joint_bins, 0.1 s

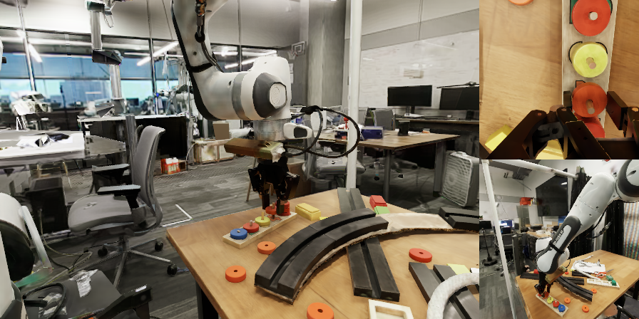R joints 17 25 0 -123 -1 149 11, 551 166 44, 0 0 -100, -11 99 0, 36. Camera 68 -301 305, 62 76 -21, 77 -64 -2

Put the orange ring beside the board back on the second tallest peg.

128 129 128 128 128 129 128 0
